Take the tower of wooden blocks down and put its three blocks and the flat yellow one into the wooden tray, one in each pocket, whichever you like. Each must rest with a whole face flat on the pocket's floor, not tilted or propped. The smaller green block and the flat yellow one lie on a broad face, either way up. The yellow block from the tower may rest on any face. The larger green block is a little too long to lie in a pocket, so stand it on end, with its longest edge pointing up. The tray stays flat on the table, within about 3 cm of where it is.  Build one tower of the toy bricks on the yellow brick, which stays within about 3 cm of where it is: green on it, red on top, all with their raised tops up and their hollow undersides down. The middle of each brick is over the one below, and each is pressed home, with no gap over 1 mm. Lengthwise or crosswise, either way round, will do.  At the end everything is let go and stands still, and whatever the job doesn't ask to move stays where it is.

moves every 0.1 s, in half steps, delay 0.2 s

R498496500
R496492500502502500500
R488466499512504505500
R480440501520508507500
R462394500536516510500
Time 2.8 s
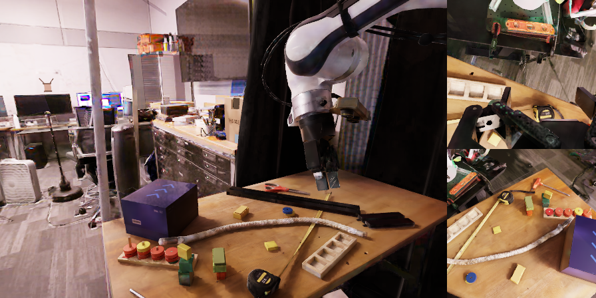C515 R553561376510590457438472427081e609463309

R452356498548522512500
R444326496558526512500
R446310496566530511500
R448306498568534507500
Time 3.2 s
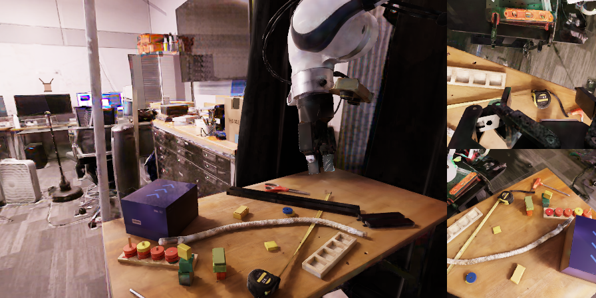C515 R547548376504595469434480428081e614464302

R448310500568538505500
R448320504566540503500
R450328508562542499500
R457356514552538496500
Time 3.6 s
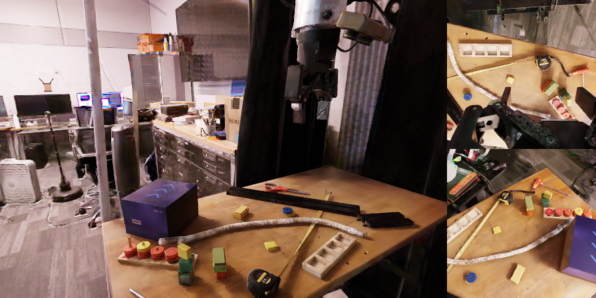C515 R538520375498600502423499436081e622467289

R465380517542532496500
R481420517526524495500
R493448518514518495500
R501472516506512494500
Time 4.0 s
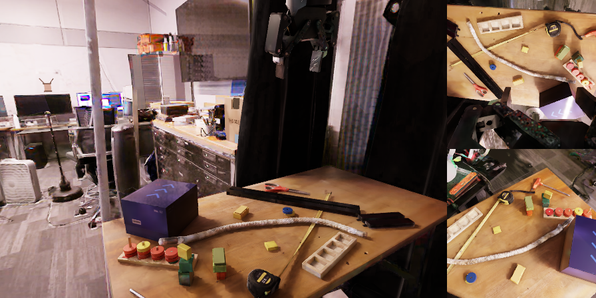C515 R530499374499596529414514451081e621469283

R503484516502508494500
R505488512502506496500
R506490508500506496500
R506488506502506496500
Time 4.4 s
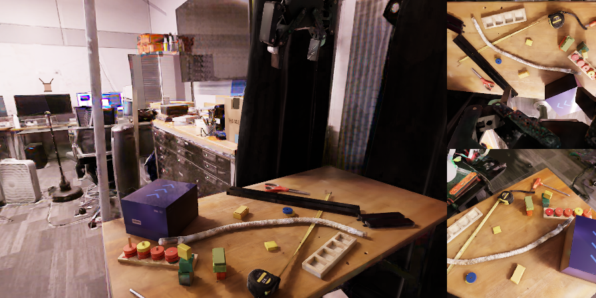C515 R529496375500594533412516455081e620468283

R506488506502506496500
R504490504
R502494504
hold
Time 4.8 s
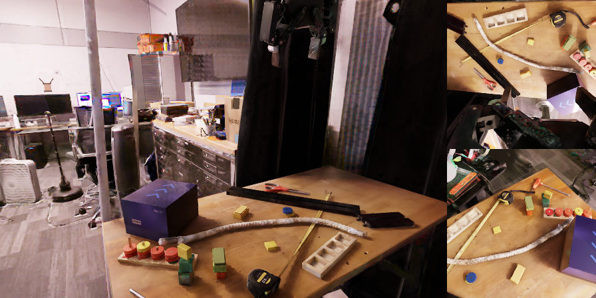C515 R530495376502594533412517456081e619468283

hold
hold
hold
hold
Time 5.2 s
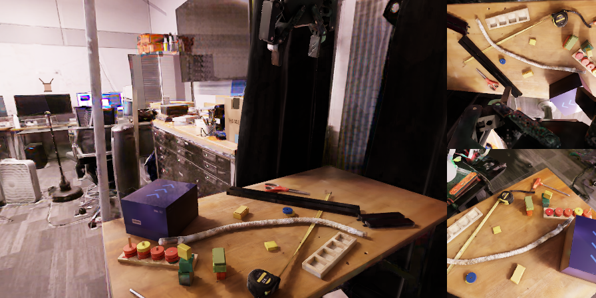C515 R530494376503594534411518458081e618468284

hold
R496506498498498500463
R494512498498498500463
R474542499494492500465
R454572502492488500474
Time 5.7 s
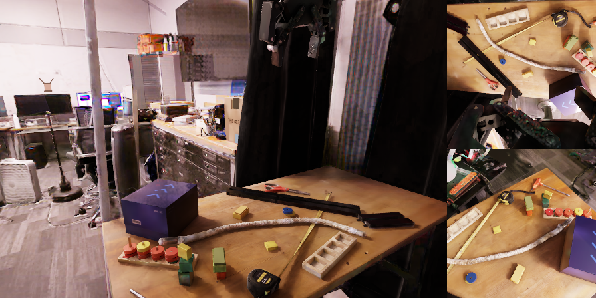C515 R530494376503594533411518458075e617468284

R426614505488482501482
R402648506484476503491
R390668505480474505500
R386674503480472505500
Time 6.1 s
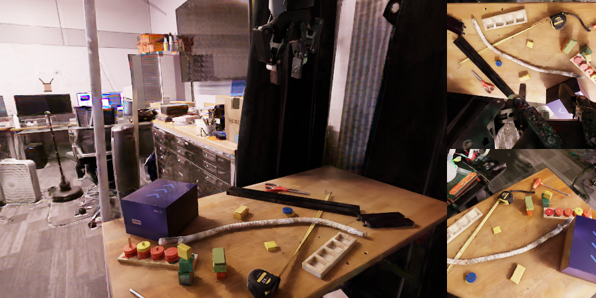C515 R524503377504595531413519454044e615467287

R384674503480472505500
R384672501480470505500
R384670499478470503500
R384668499478472503500
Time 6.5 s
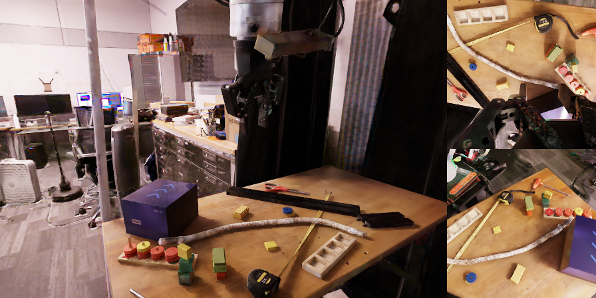C515 R509528380502597523419515443043e607464296

R384668499478472503500
R380666499478474503500
R378662501478474503500
R376658503478474501500
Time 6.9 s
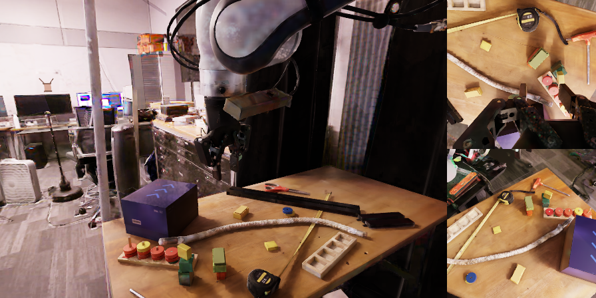C515 R494553381501599513427510432043e594464310

R386640503482478501500
R396624506484480501500
R422596505490484502500
R444574504496488504500
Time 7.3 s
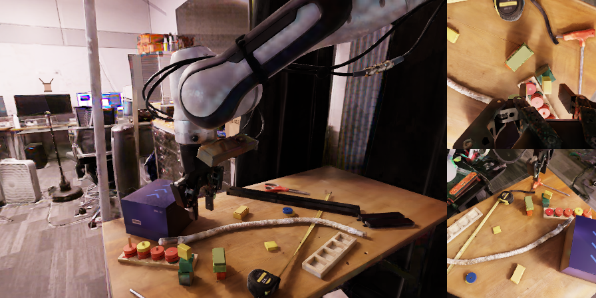C515 R480576381501600503434503425043e580470325

R464550502500490504500
R476532499502492504500
R484516497504494504500
R486506495504494504500
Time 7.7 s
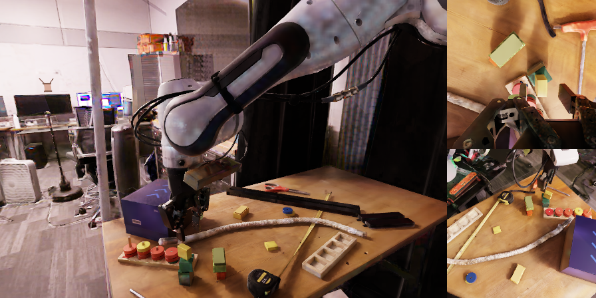C515 R473589382502600498437500422043e571476333

R488502495504494502500
R490500496504494502500
R490502496504494502500
R492502496504494502500
R494502498
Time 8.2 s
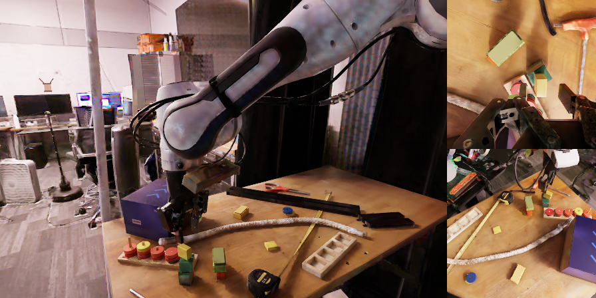C515 R472590382501600498438500422043e570476334

R498504500
R502504502
R504504502
R506502500
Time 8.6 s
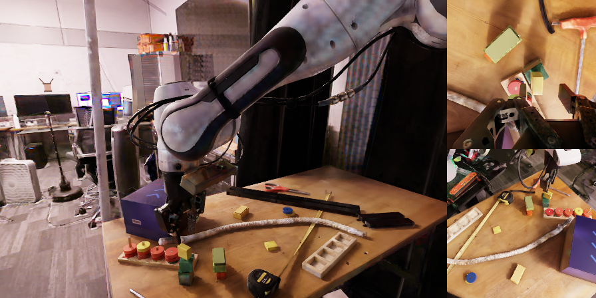C515 R471590382501600500439500421043e570476334

R504500498
R504500498
R502498498
R502498498
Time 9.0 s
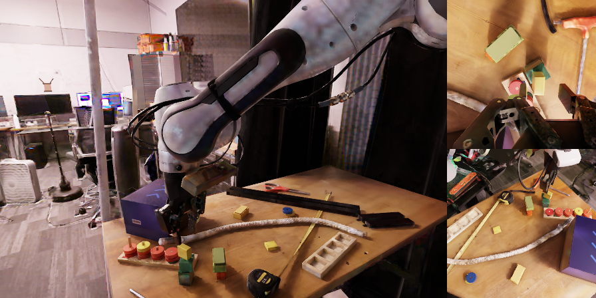C515 R471590382500600500440500420043e570476334

R502496498
R502496498
R500500500
R496504502
R492520506
R490534508
R490548506498498500500
R492558506
R492550504
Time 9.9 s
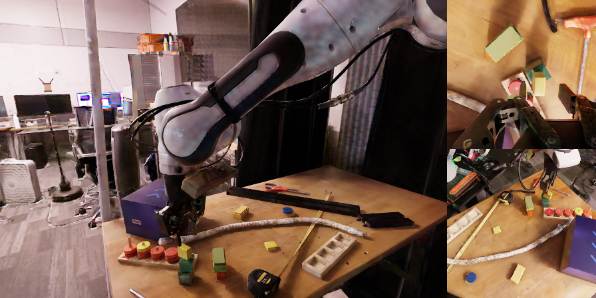C515 R471592382500600500440500420043e569477334

R492538504
R492522504
R494510504
R494504504500498500460
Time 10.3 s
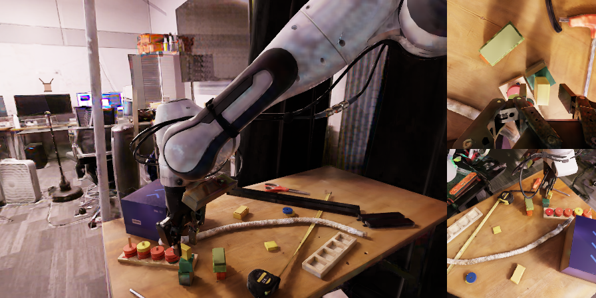C515 R470599382500600499440500420043e567479336

R494502504500498500460
R494504504500500500460
R494504504500500500468
R494504504500500500477
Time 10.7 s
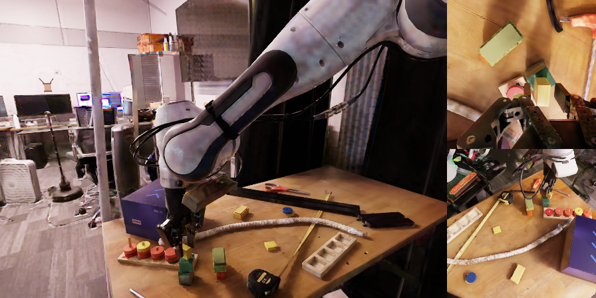C515 R470599382500600499441500419028e567479336

R494504502500500500485
R494504502500500500485
R494504502500500500485
R496504502
R496504502
R498504500
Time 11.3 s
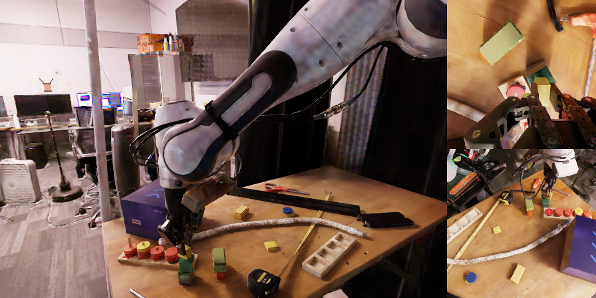C515 R470599383500600500441500419016e566479336

hold
hold
hold
hold
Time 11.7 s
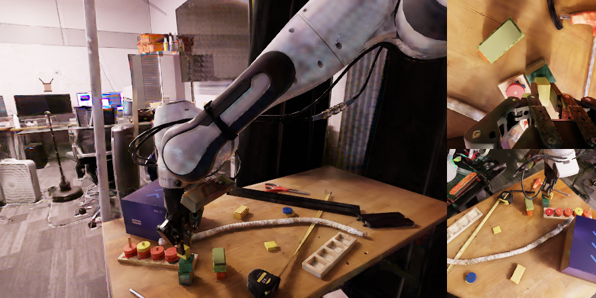C515 R469599383500600500441500419016e566480337

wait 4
R502488500
R502474500
R502450500
R504426500
R524426503
R548436504498504500490
R599450514498506500490
R645460522498508500490
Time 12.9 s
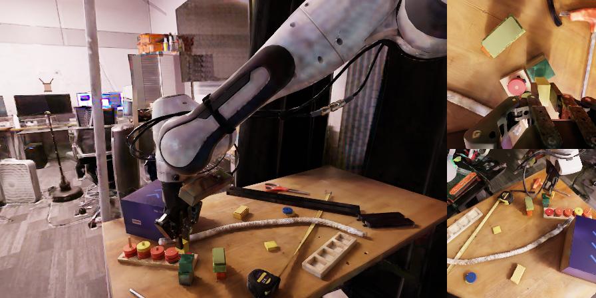C515 R469595384500600501441501419016e567479336

R687466530498510500490
R707466531498512504490
R715466529500512506490
R715466523500512506490
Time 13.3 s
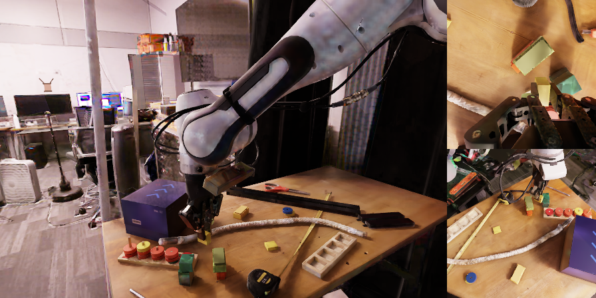C515 R485594391503600500437502422016e574474333

R713468521502512506490
R709470519502512508490
R705472519502512508490
R703474519502512508490
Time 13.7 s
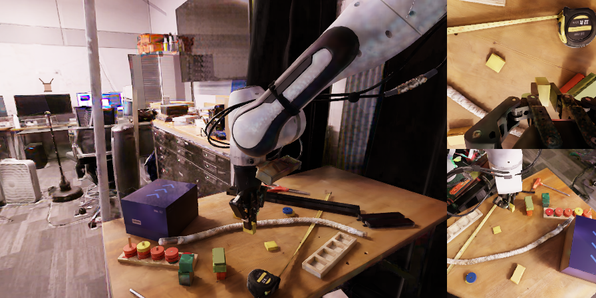C515 R515593399504600499432502426016e587468327

R699476520504512508490
R695478520504512508490
R691494522504512508490
R689508522504510506490
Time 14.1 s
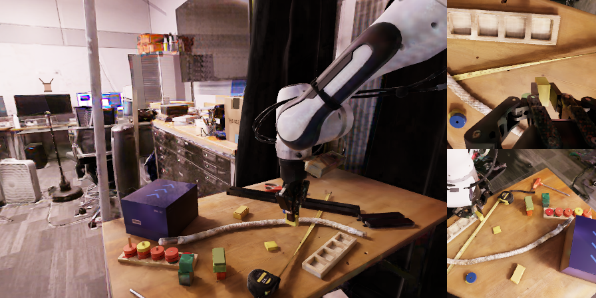C515 R546592406503600498427501431016e597465320

R669532519504508506490
R647552516504508504490
R600564508504504502490
R560572503
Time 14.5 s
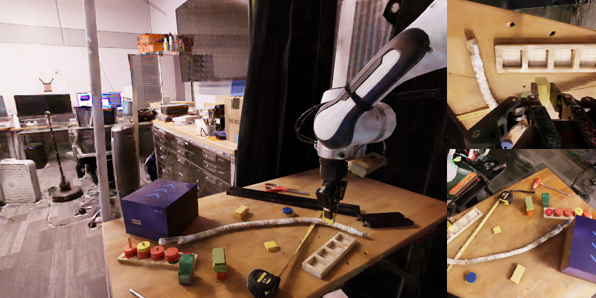C515 R573596412501600498423500436016e603464319

R526558499
R510542496
R506520498
R504502498
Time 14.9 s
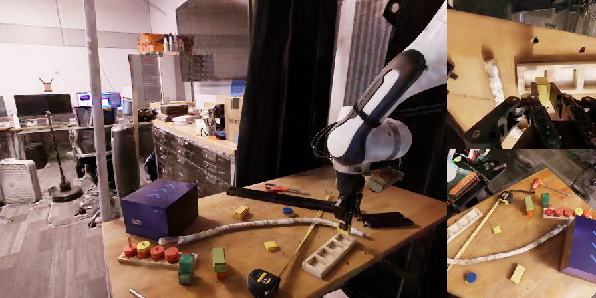C515 R583606413501600498422500438016e602465325

R502492498
R502486498504500504490
R502486496504500504490
R502486496
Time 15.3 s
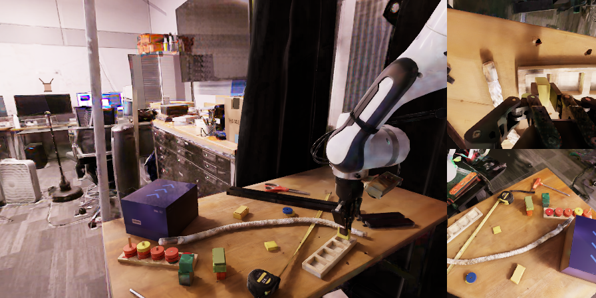C515 R583609413502600498422500437016e601466328

R502488494
R502488492
R500490492
R496492492
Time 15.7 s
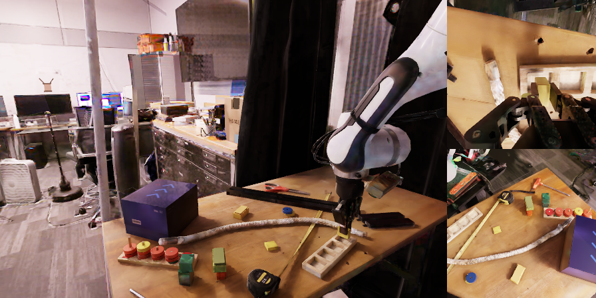C515 R584609413502600499422501437016e601466327

R496496494
R496500496
hold
hold
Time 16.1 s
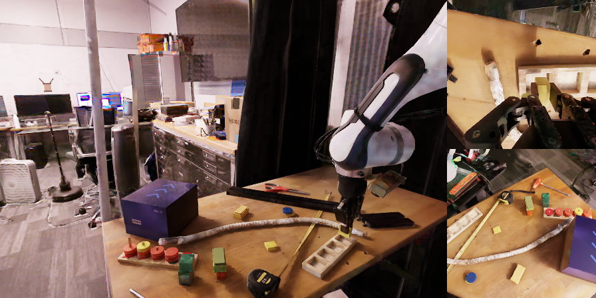C515 R584607412500600500422500437016e602465325

hold
R500502504
R500502504
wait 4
R500506506
R502510508
R502518508
R502524508
R502530508
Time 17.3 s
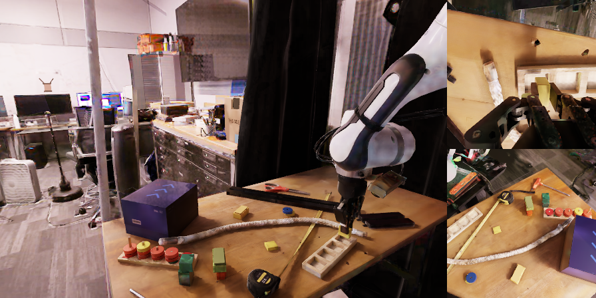C515 R584608412500600500422500438016e602465325

R502532506
R502528506
R500524506
R500516506
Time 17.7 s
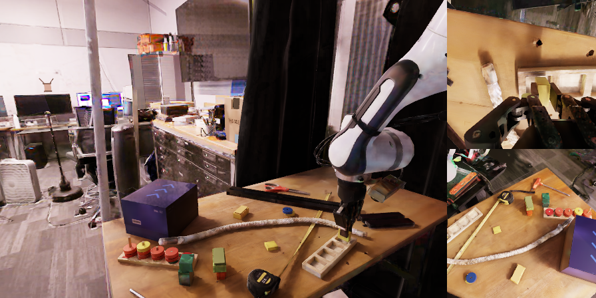C515 R584611412500600500422500438016e601466328

R500510506
R498504506500500500524
R498502506500500500524
R498502506500500500524
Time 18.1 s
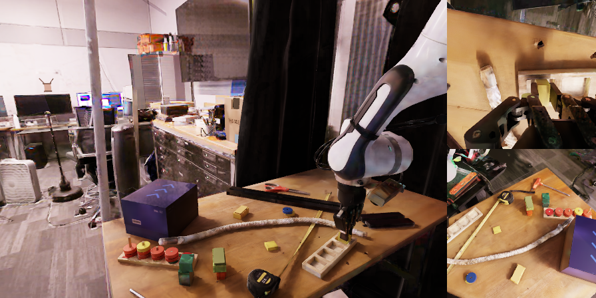C515 R584613412500600500422500438016e600467330

R498502504500500500517
R500492502500500500509
R500482500
R500468498
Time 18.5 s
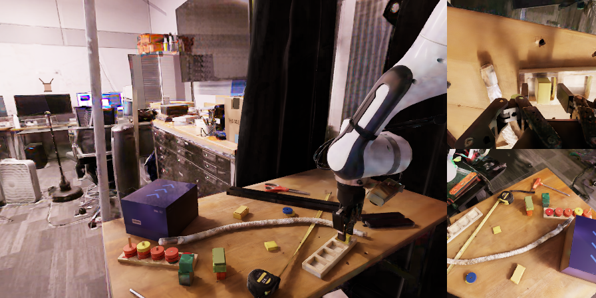C515 R584613413500600500422500438039e600467330

R500456496
R500418490
R501384486
R487374479498502498520
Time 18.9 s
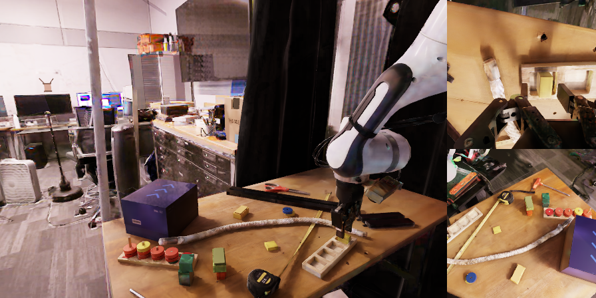C515 R583611415500600501422500438040e601466329

R473376473498506498520
R430412455498516496518
R392448443498524496509
R355476434498530494500
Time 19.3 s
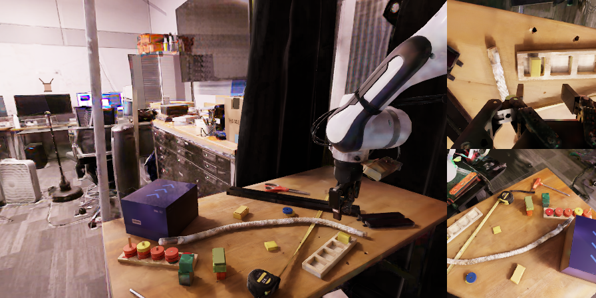C515 R580596415498600501421499438054e604464319

R335492429496534494500
R327496427496536496500
R327496433496540496500
R326498439494540496500
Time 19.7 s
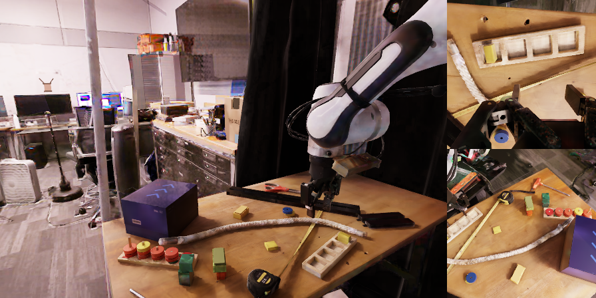C515 R557592407498600502414499449059e602464315

R326500443494542496500
R324502447494542496500
R322502446494542496500
R322502448494542496500
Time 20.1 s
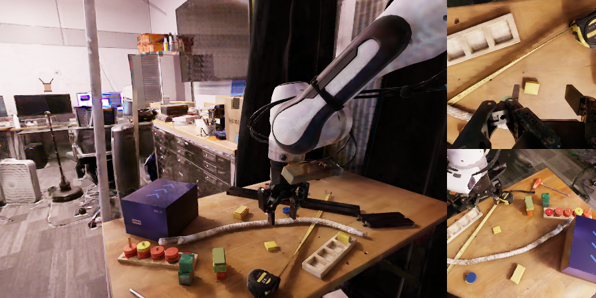C515 R529591398498600502407499464059e595465317

R322504450494540494500
R324504455496540492500
R326504459498540492500
R345506465498536490500
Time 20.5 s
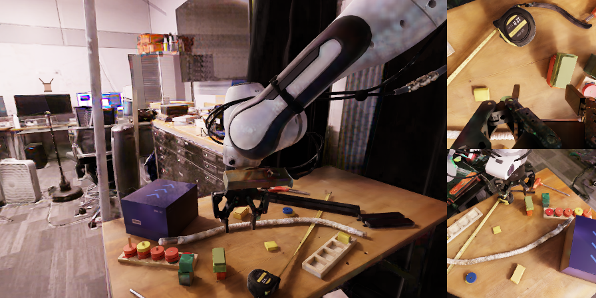C515 R500591388496600500402496483059e586468324

R365506472500532490500
R410520488500524490500
R448532500502518490500
R482536509502512490500
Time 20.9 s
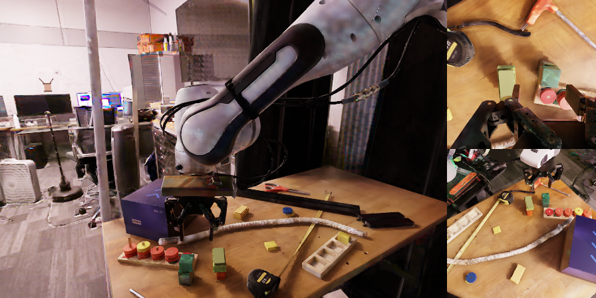C515 R476591380496600498400496498059e574473331

R499532512504508490500
R505518512504506492500
R508504510506504492500
R508496510506504494500
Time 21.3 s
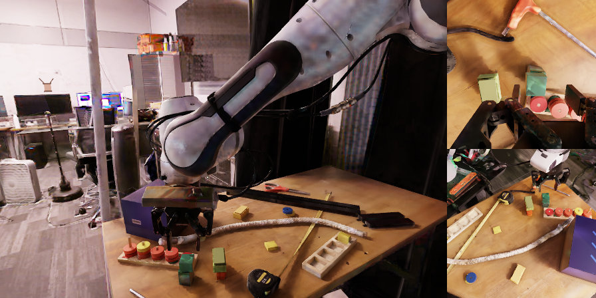C515 R470597380497600497400497503059e568477334

R510494510508504494500
R510494510506504494500
R510496508506504494500
R510496506506504494500
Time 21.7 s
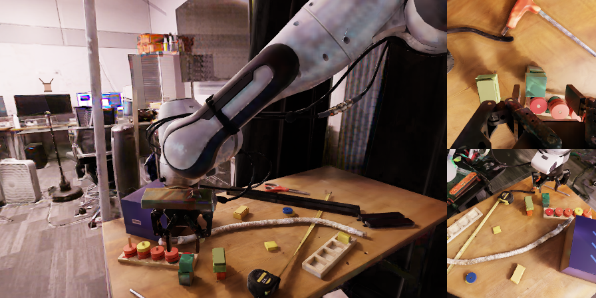C515 R470598380497600497400497503059e568478335

R508496502504502494500
R508496500
R506496498
R506496500
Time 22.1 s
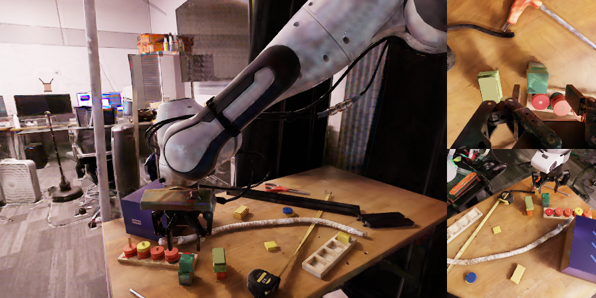C515 R471598381499600500400499505059e567478335

R504496500
R504498500
R502498498
hold
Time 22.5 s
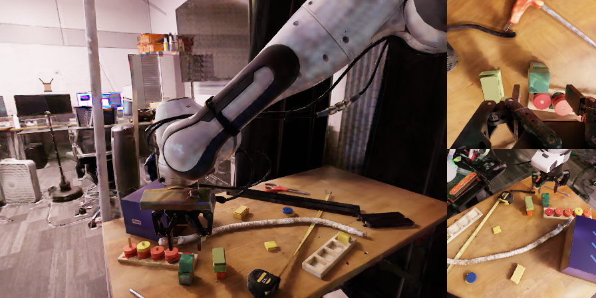C515 R471597381500600500400500505059e567478334

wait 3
R500502498
R500508500
R498522500
R496536502
R496552502
R496562502500502502500
R492558504
R490548504
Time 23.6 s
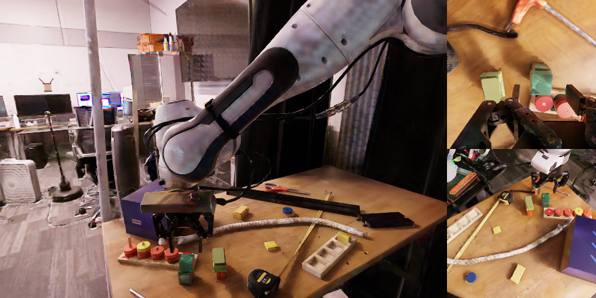C515 R472600381502600499400502504059e566479335

R490534504
R490522504
R490516504502502504460
R490514504502502504460
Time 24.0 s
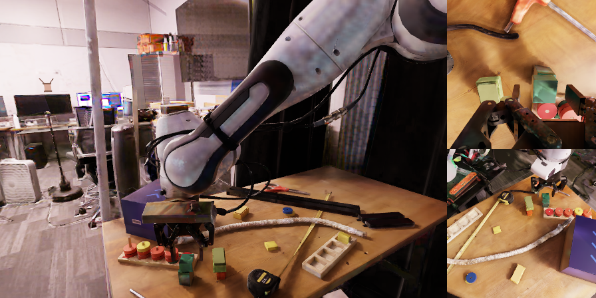C515 R472605381502600499400502505059e565480336

R490514504502502504460
R492514502502502504468
R496512502500500502477
R498510500500500502485
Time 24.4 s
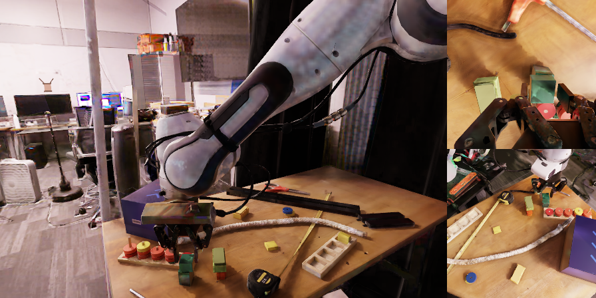C515 R471605381501600499400501505036e564481336

R500510500500500500485
R500510500500500500485
R500510500
R500510500
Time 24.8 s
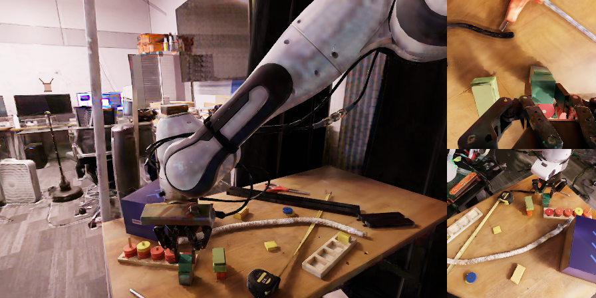C515 R471605381500600500400500506031e565480336

R500508500
R500508500
R500508500
R500508500
R500508500
R500508500
R500508500
R500496500
R500482500
R502444500
R502406500
R524398505500496498490
R550400506500490496490
R602426512500478492490
R647450518502468490490
R689466524505462488490
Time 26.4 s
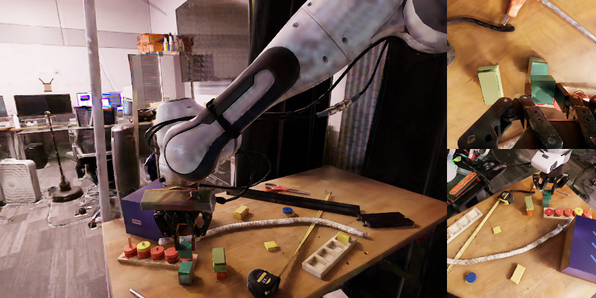C515 R472597384500600502400500504031e568477334

R711470529507456488490
R717468529510454492490
R719468527512452493490
R717468525514452495490
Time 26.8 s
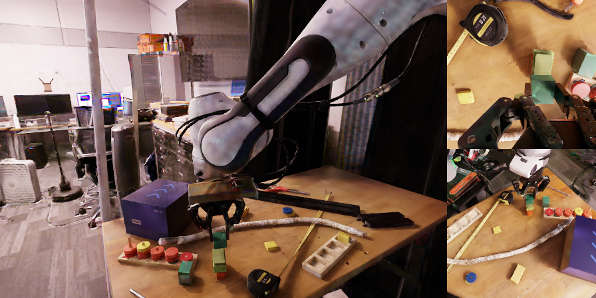C515 R495595390505600505401506486031e578471329

R715470523514450495490
R713470523516450497490
R711472523516452497490
R709476525516452497490
